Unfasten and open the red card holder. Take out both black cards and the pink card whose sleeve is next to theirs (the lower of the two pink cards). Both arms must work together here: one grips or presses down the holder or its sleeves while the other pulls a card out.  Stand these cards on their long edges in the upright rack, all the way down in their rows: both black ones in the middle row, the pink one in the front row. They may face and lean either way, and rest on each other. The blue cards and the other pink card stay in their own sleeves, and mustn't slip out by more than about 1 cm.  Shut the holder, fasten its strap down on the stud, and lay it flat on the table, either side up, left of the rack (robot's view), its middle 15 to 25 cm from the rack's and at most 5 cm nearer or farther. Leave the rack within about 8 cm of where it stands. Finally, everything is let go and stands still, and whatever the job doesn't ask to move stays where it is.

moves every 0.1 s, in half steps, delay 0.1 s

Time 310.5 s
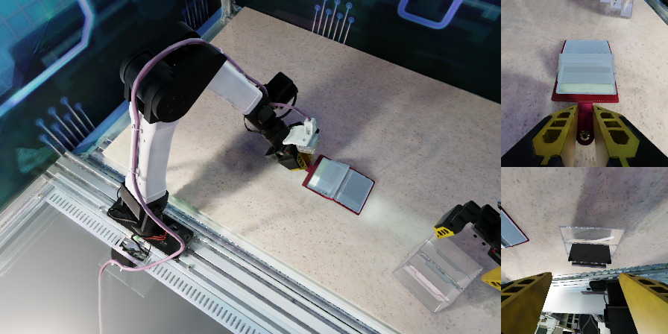C561 R591647285476597495564512424091 L535673347566563459448499414021

R461482574530488519490 L499496498505500497500
R459488587533488522490 L499492498513500493500
R462494584532488521490 L498492499514500490500
R462502591534488520490 L497490497518500489500
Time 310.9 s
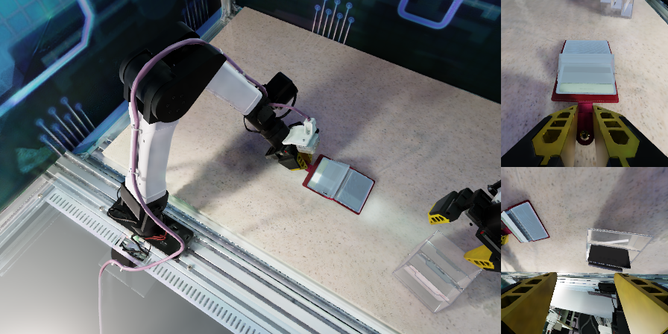C561 R586645294467594504566526429076 L534673347567562461449502414021

R461508595539488521490 L499488496521500486500
R462510591538488519490 L499488496522500488500
R461514595540488520490 L499488496522500488500
R459518597541488522490 L499488496522502488500
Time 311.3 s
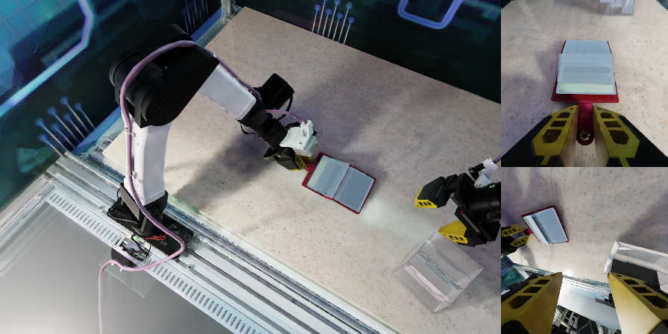C561 R581648307458589517566542438059 L534671347571562467449512415021

R462522591537488521490 L499488496522502488500
R459532589537488521490 L501490496516502490500
R459538587537488521493 L501492496513502493500
R464532567532490519500 L501494498509502494500
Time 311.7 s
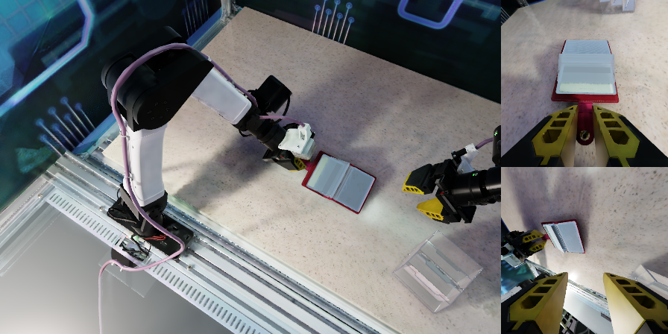C561 R577653318449582525564556447047 L534671347573562469450517415021

R467538562529490517500 L501494498509502496500
R470542559529490515500 L501494498509502496500
R474534550524492512500 L501494496509502496500
R472536544522492513500 L501496496507502496500
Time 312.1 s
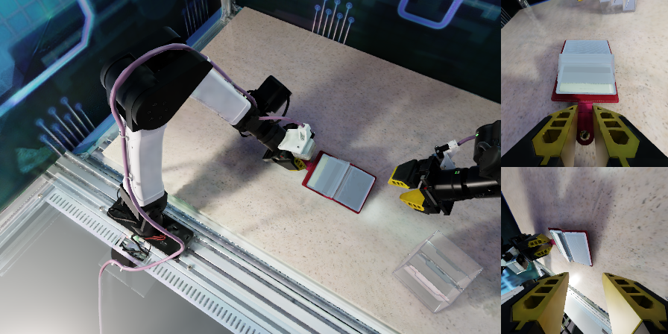C561 R574659324445578529562562452047 L534670346573562471450519415021

R476530541523492510500 L501498498
R475530540521494511500
R476528533519494510500
R478522526515494509500
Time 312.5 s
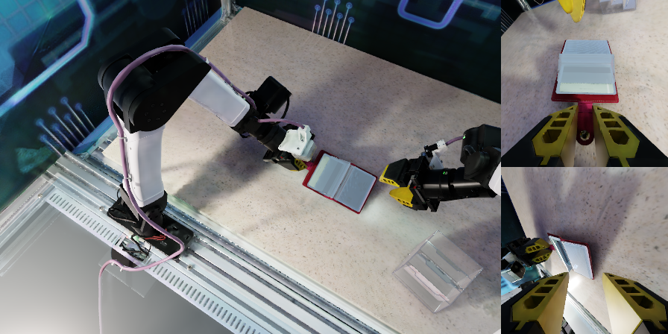C561 R572665329442574533562567458047 L534670346574561472450521416021

R478518520512496507500
R481512515510498508500
R480514511508498508500
R480516509506498507500
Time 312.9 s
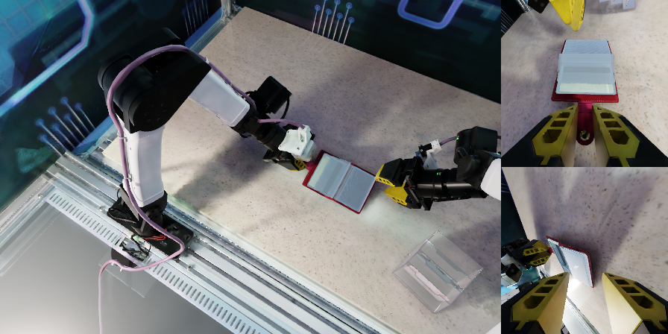C561 R572666330441573535561568460047 L534670346574561472450522416021

R481516507506498507500
R479518506506498507500
R481518505506498507500
R481516507504498507500
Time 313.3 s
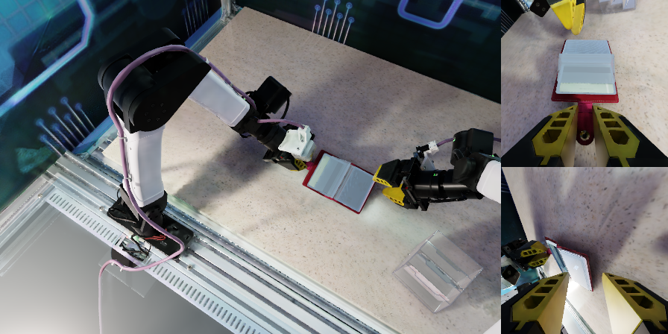C561 R571669331441573535561568461047 L534670346574561472450522416021

R483512506504498507500
R483506506506498507500
R485502506506498507500
R485502504506498507500
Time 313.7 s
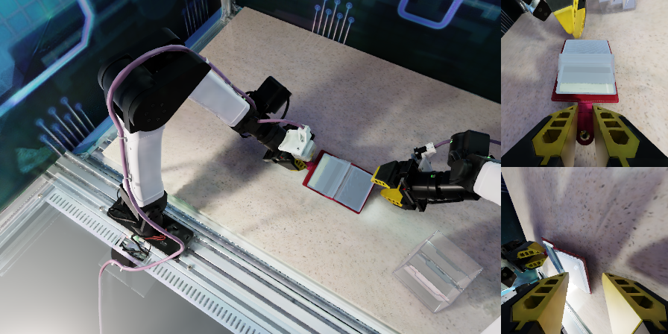C561 R571670331441573535561568460047 L534670346574561472450522416021

R483502505506498507500
R486502502503498505500
R490500503
R497500503
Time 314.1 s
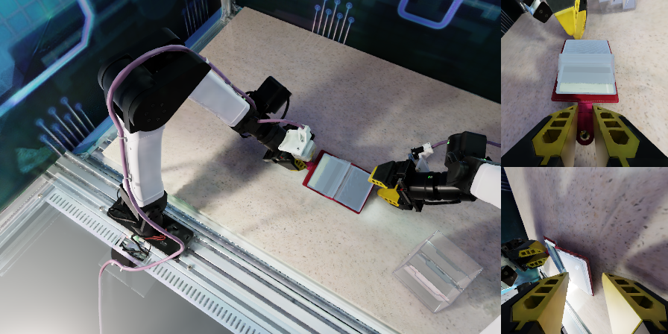C561 R569670331439571536560571462047 L534670346574561472450522416021

hold
hold
hold
hold
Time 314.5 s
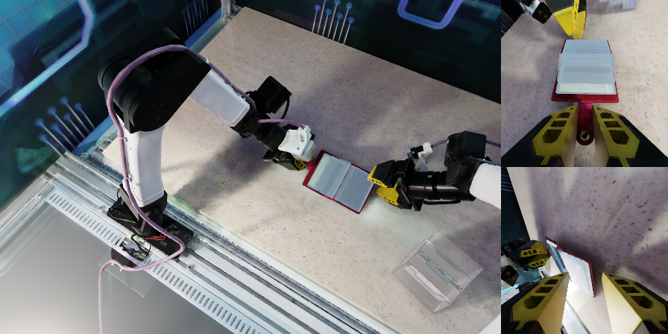C561 R569670332439570536560571463047 L534670346574561472450522416021

R492500502
R485500506
R480500511
R479500514
R482502517
R484500519
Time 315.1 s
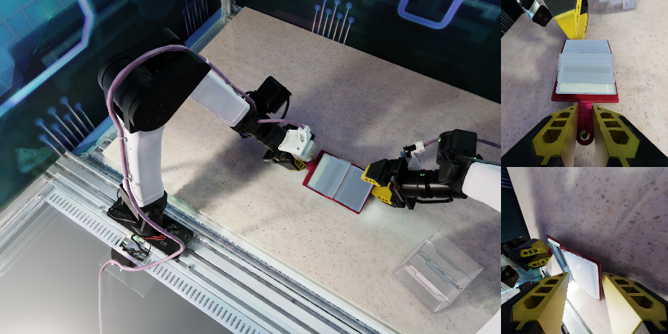C561 R565670333438570535559571462047 L534670346574561472450522416021

R487490520
R489478520506500500500
R489464520509500504500 L500504500491500504500
R492452519510500506500 L500506500484500508500
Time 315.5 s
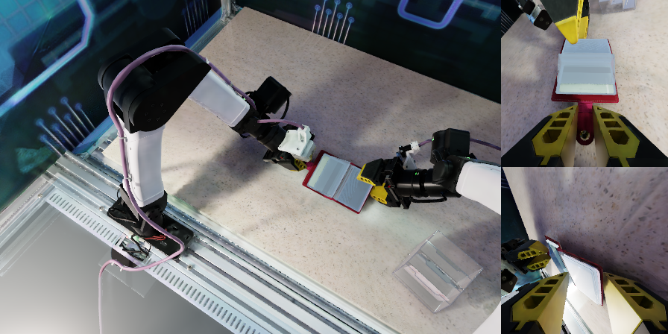C561 R563671333438571534559570460047 L534670346574561472450522416021

R489440521512500507500 L502510501477500514500
R486430524515500509500 L503512505471500516500
R482418527517498508500 L506516507469500516500
R478408533519498508500 L505516505467500517500
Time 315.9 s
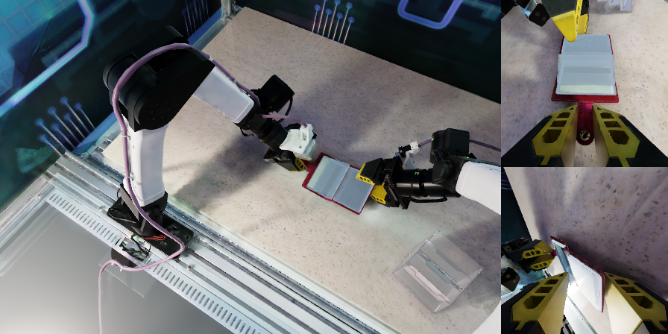C561 R562670333436569534556572459047 L535671345570563465448511416021

R472402534520498507500 L502512506474498513500
R467404533518500506500 L500508506482498509500
R463414532516500504500 L497506505487496507500
R462420535515502502500 L501504510491496504500
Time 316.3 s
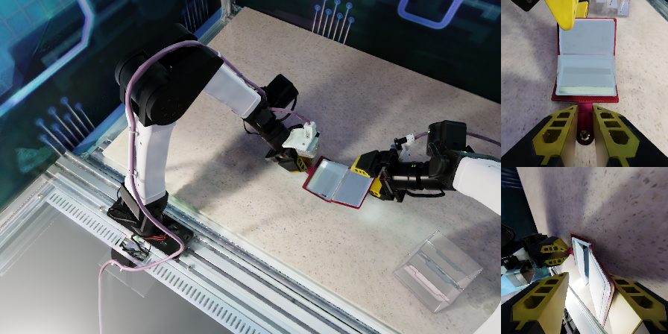C561 R556664336433566534554575461047 L534672345566563460447503416021

R463426539517502502500 L503504512493496504500
R464428544519502501500 L504502514492496502500
R466432550521502501500 L505502511494496502500
R464438553520504499500 L503502510
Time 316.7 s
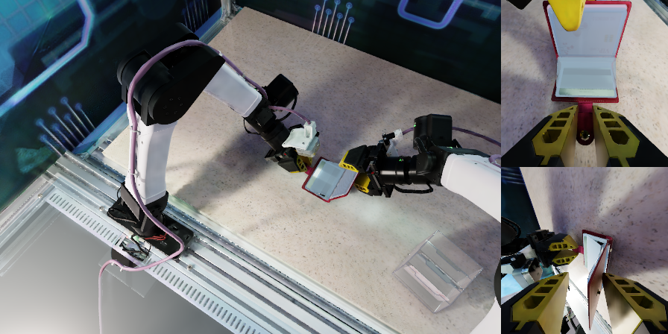C561 R549661338431564534552576462047 L535673346566563459447500415021

R468450552518504499500 L501500504
R472464551518504497500
R478478551518506497495
R484494550516506498495
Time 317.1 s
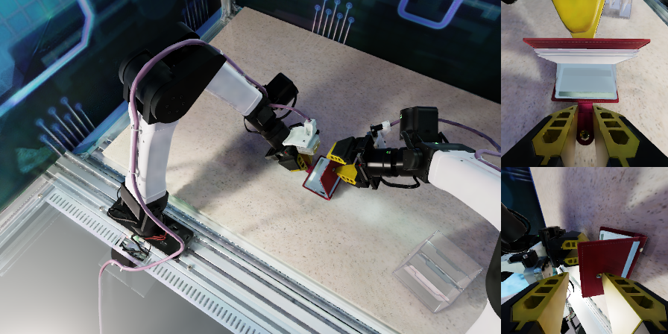C561 R542658341429561535551579465045 L535673346566562459448500415021

R491510544512506497491
R497518538509506496493
R506518531511506493490
R513516526510506491490
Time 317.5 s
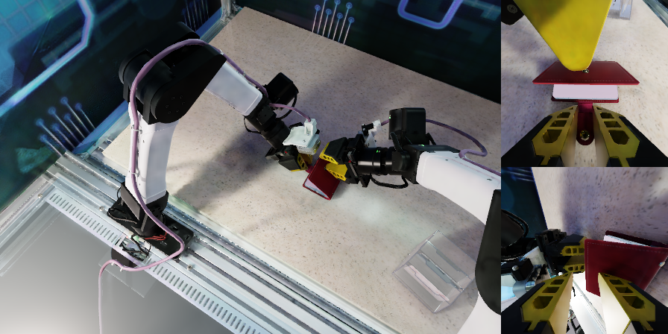C561 R540662344428560536549580466031 L535673346566562459448499415021

R518518520510506491490
R522526513506506490490
R531530507505506488490
R540526502505506486490
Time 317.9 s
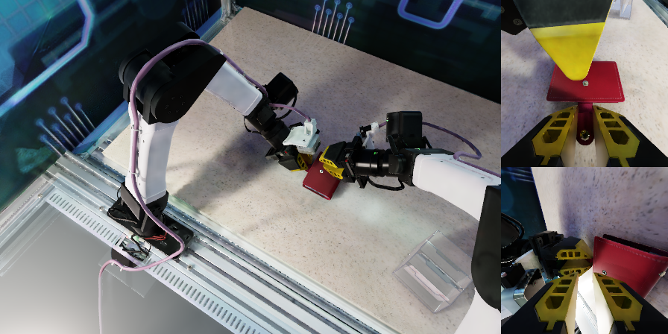C561 R540665344428560536549580466018 L535673346567562459448499415021

R546522501505504486491
R552520501506504484493
R554520500505506486495 L500502500500500500524
R550526493502504485495 L500502500500500500524
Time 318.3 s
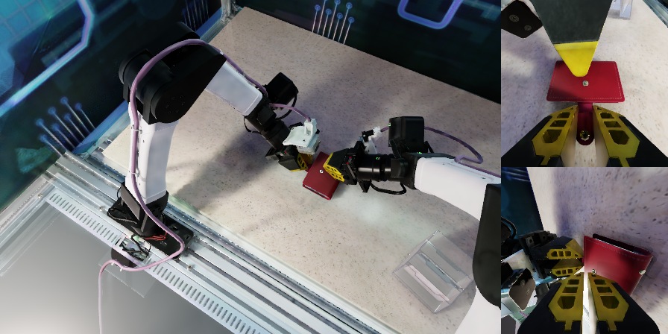C561 R543668342430561537551579466003 L535673346567562459448499415029

R542526495503504487500 L500502500500500500514
R537526499503504489500
R531522500501504489500 L491490506
R528516505503504489500 L485476512
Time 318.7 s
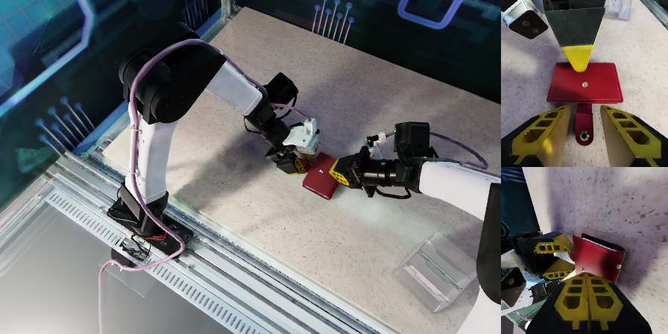C561 R545671340430562536551578465000 L535672346567562459448499415043

R525508510505504488500 L468466521506500507495
R525508508504504491500 L457456526512502513495
R525508508504504491500 L445450527518504520490
R525508510504504491500 L441454528523506523491
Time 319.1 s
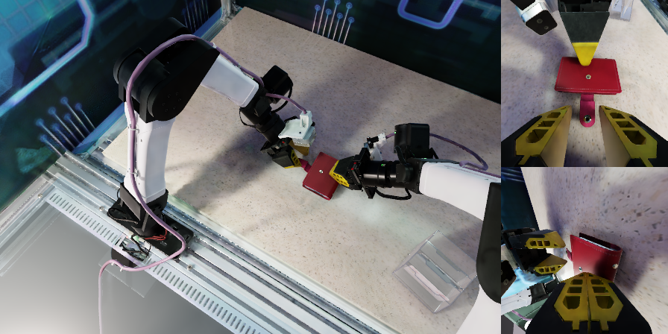C561 R546671340430562536552578466000 L531668351565565460450496414036

R523508509504504491500 L440468522521506526494
R519508508502504491500 L451484509489474538500
R514506507502504493500 L465494499457442548500
R509504504 L476494496434414554500
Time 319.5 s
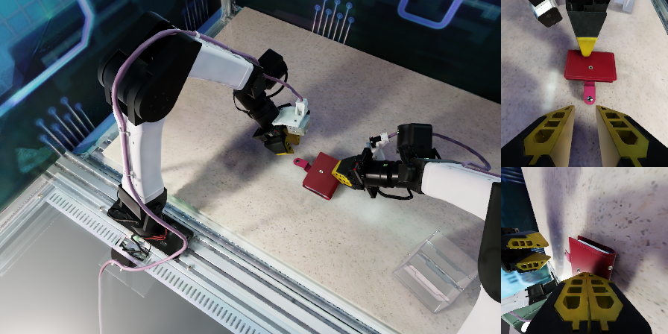C561 R547671341431562537553578467000 L525666354559572462458487410030

R509504504 L485490500422396559500
R509504504 L488488503417388561500
R507504504 L491488504415384561500
R507504502 L491486504415382561500
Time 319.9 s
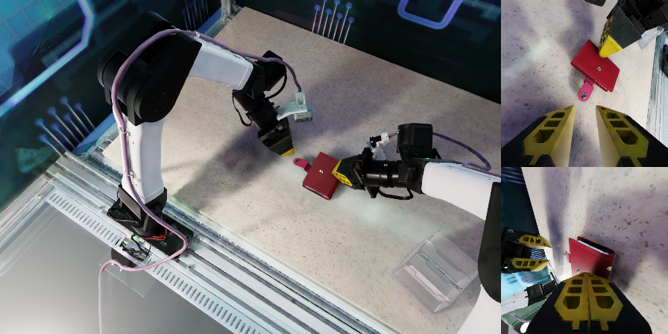C561 R547671341432563538553578467000 L524666354558572461513445417030

R507504502 L491486506413380562500
R507504502 L497498503440412547500
R504504501 L501508502467446531500
R504504501 L500510500488472518500
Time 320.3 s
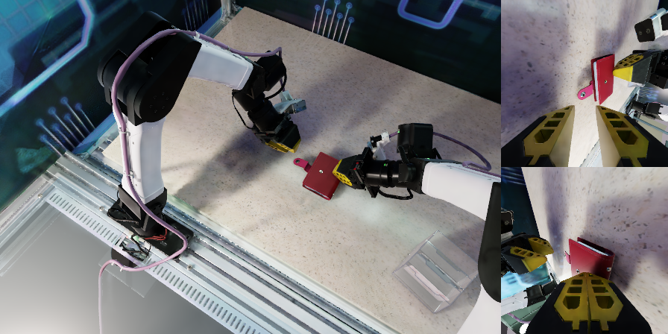C561 R548671341432563538554578467000 L524667354558571461558430458030

R504504499 L502518499499486511500
R504504499 L502522499504492507500
R504504499 L501528498506496507500
R504504499 L498532494506500507500
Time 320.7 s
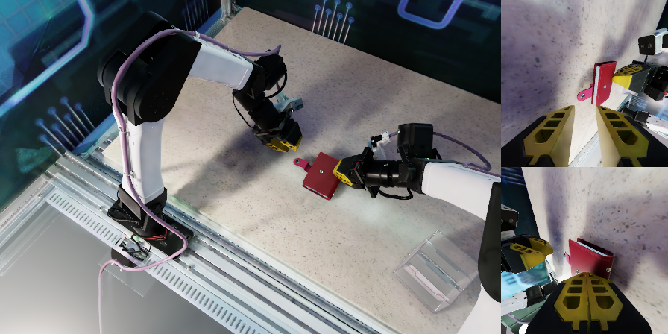C561 R548671342432563538554578467000 L525666355560571463562430465030

R504504499 L497538490506500507500
R504504499 L497540488506502507500
R504504499 L497536488508502506500
R504504499 L498530492508502506500
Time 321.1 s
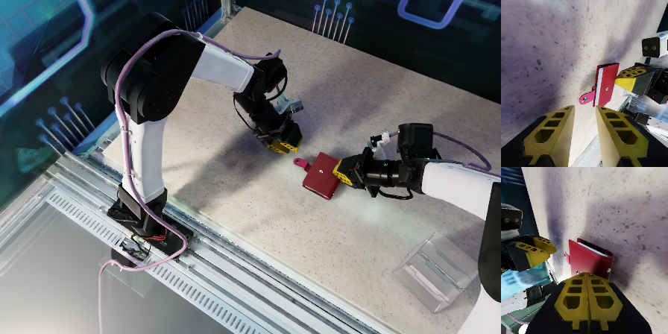C561 R548671342433563538554578467000 L525669355560571462562430466030

R504504499 L496524493508502506500
R504504499 L494522493508502506500
R504504499 L494522491508502506500
R503502497 L494522491508502506500
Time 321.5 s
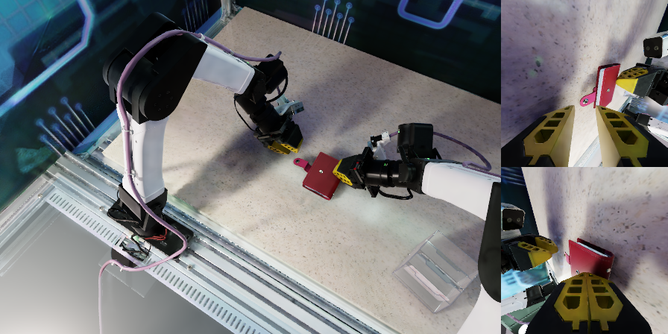C561 R548671342433563539554578467000 L526670355559571463562430465030

R503504497 L494518493506502507500
R503504497 L498510499505500503500
R503504497 L499504502
R503504497
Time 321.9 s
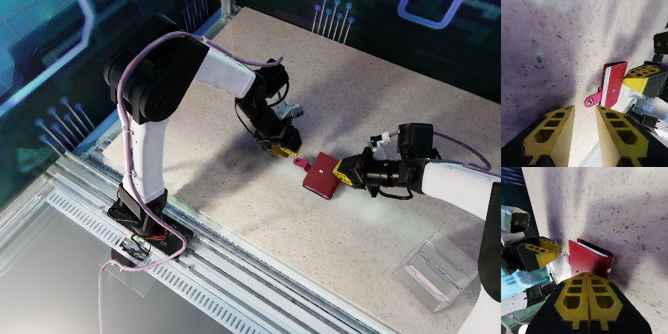C561 R548671342433563539554578467000 L525672354557574465564433463030

R503504497
R503504497
R503504497
R503504497
R503504497
R503504497 L507496494500504500500
R503504497 L516496490500506500500
R503504497 L522494488500508500500
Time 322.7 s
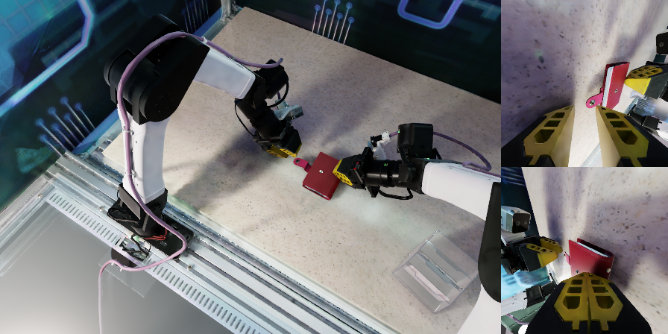C561 R548671342433563539554578467000 L525673353557574464564433462030

R503504497 L526494489500508500500
R503504497 L529494492
R503504497 L531492494
R501504498 L530486494
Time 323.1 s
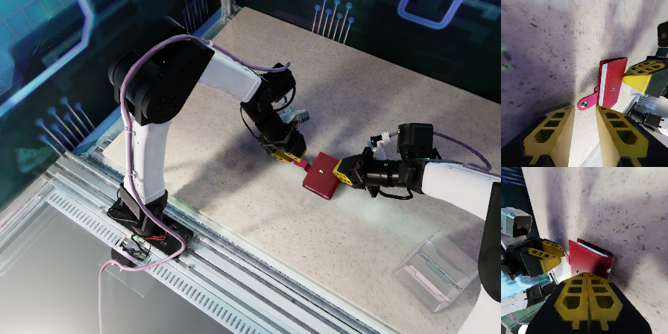C561 R548671342433563539554578467000 L528673350555574462562433460030

R503504497 L529478501
R501504498 L530468503
R501504498 L532462502
R501504498 L532456496
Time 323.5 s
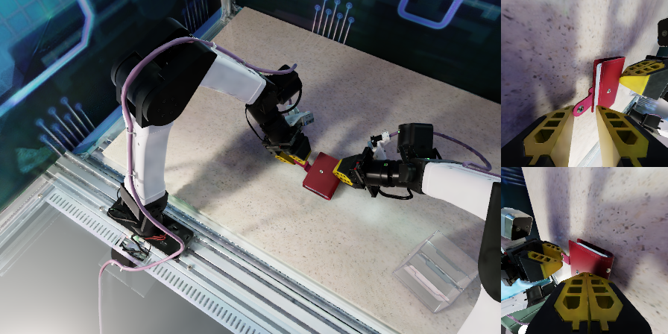C561 R548671342433563539554578467000 L531671348555574462563433460030

R501504498 L530454494
R501504498 L522460498
R501504498 L516464504
R501504498 L510466508
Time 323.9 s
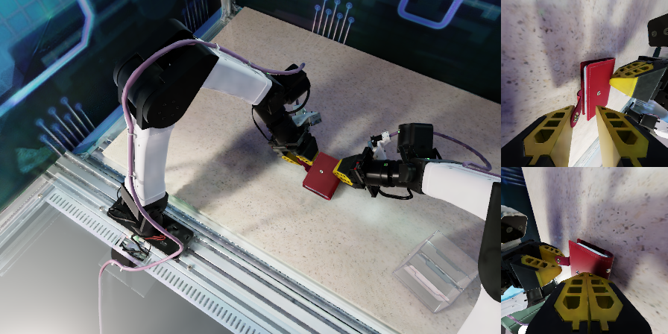C561 R548671342433563539554578468000 L534670347555574461563433461030

R501504498 L508468508
R501504498 L510468508
R501504498 L510468508
R501504498 L508470508
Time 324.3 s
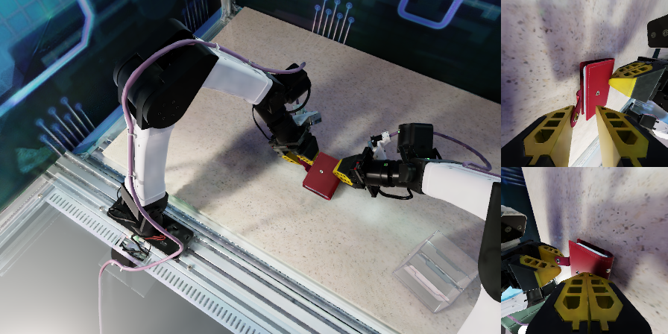C561 R548671342433563539554578468000 L534668347555574462563433461030

R501502498 L505480505
R501502498 L501492502
R501504498
R501504498
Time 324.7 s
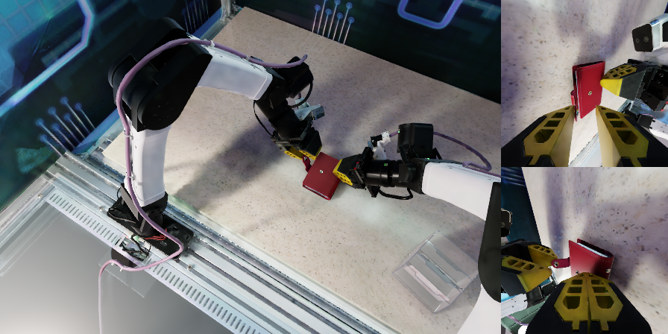C561 R548671342433563539554578468000 L535666348556574462562433460030

R501504498
R501502498
R501504498
R501504498 L507502496
R501504498 L514502490
R501504498 L519502487
R501504498 L523502484
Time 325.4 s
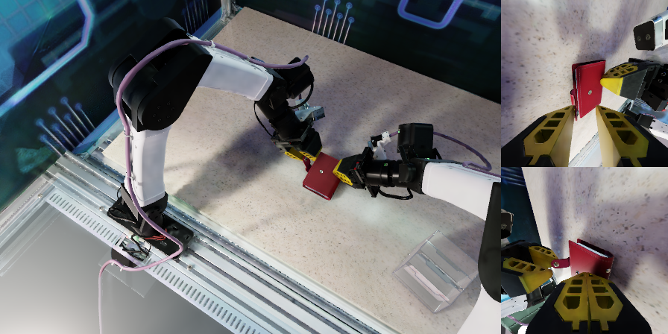C561 R548671342433563539554578468000 L535666346555574462563433460030

R501504498 L524504490
R501502498 L525506493
R501502498 L526510497
R501504498 L524514498
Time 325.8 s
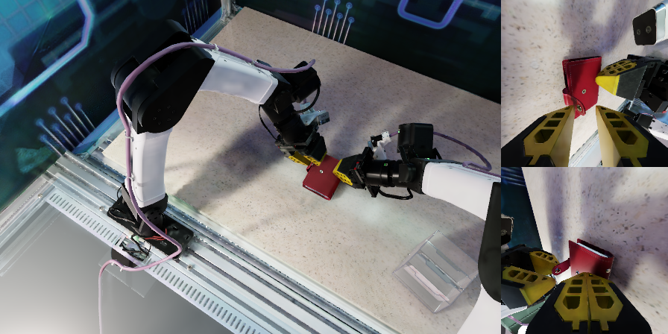C561 R548671342433563539554578468000 L538665344554575461563434460030

R501504498 L523520500501500498495
R501504498 L525524500501500496495
R501502498 L528526497501500496490
R501502498 L531526494500502494492
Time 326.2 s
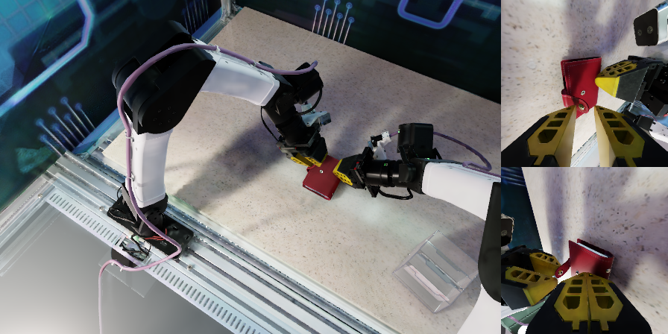C561 R548671342433563539554578468000 L538666343553576462565435461021

R501504498 L533528493500502494500
R501504498 L535526491500502492500
R501504498 L535530491500504492500
R501504498 L537534490500504492500
